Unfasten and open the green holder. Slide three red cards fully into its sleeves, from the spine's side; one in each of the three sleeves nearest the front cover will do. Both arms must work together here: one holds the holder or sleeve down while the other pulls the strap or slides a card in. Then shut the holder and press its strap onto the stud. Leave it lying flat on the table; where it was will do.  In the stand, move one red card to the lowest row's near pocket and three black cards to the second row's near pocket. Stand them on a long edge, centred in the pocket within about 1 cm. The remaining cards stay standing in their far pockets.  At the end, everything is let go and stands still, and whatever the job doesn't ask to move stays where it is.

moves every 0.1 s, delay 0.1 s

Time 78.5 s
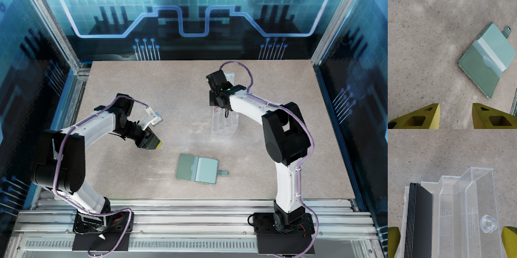C559 R533710419520575563598482489087 L466710365569573499548454425029

R500509499
R500508499
R500507499
R500507499498500498495
R501507499498500498495
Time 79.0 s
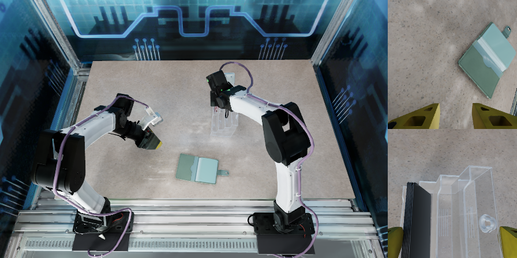C559 R533710419521575563598482489080 L465710365569573499548454425029

R501507499
R500506499
R500504500
hold
R500499500500499500495
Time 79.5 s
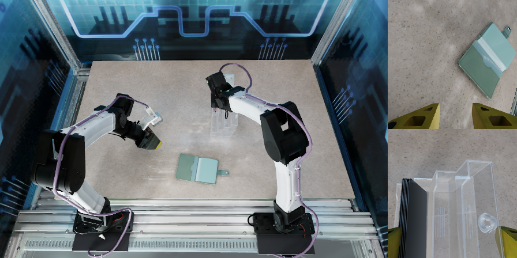C559 R534712418522575562597481489076 L465710365569573499548454425029

R500498500500499500495
R499497500
R499498500
R499498500
R499498500
R499498500
R499498500
R499498500
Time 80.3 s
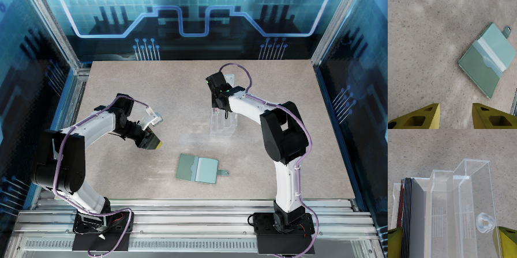C559 R534712418522575562597480489072 L465710365569573499548454425029

R499498500
R499498500
R499498500500500501492
R499498500500500501492
R499498500500500501495
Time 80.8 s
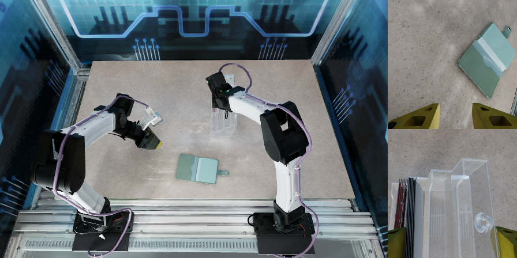C559 R534712418522575562597480490068 L465710365569573499548454425029

R499498500
R500498500
R500498500
R500498500500500501495
R499498500
R500498500
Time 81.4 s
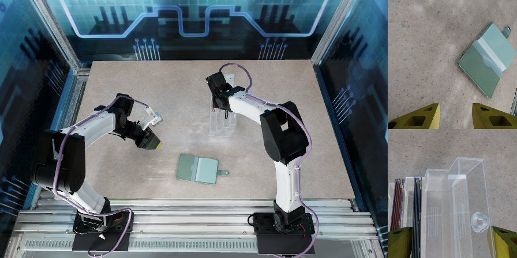C559 R534713418521576562598481490062 L465710365569573499548454425029

R500498500
R500498500
R500498500
R500498500
R500498500
R500498500
hold
R501498500
R501498500
R501498500
R501498500
R501498500
R502499500
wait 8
R501499500501501499513
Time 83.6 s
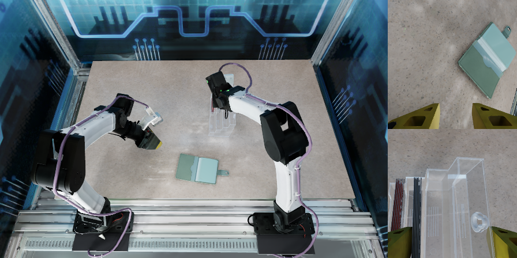C559 R533712418520576562598481491061 L465710365569573499548454425029

R501499500501501499513
R501499500501501499508
hold
hold
hold
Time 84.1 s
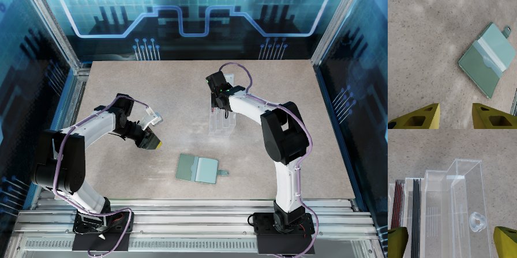C559 R533712418521576562598481490073 L465710365569573499548454425029

R499493500
R499486500
R497479500500500499500
R495473503501500498500
R489478504500499488472
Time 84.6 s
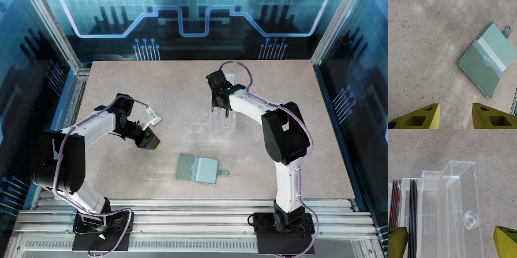C559 R534709418523576561597479490073 L465710365569573499548454425029

R484487504498497479472
R478500502496496472465
R480521499492496467479
R493540495489498471489
R502544494490499477500
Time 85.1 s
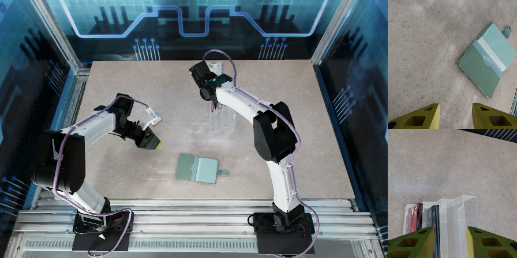C559 R526699422535567566592461490026 L465710365569573499548454425029

R507537495493500484500
R504531498496500490500
R503528499496500492500
R501529498495499493500
R500530498494499494500
